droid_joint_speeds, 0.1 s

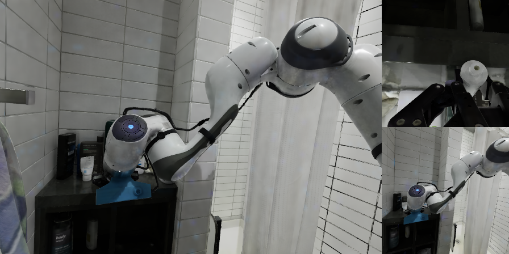R joints 10 34 33 -105 -92 137 111, 627 406 305, 73 -7 -68, 9 100 0, 28. Camera -16 533 585, 84 -54 -9, -53 -84 9

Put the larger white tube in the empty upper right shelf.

[-0.03, -0.09, 0.03, -0.03, 0.09, 0.01, -0.08, 1.00]
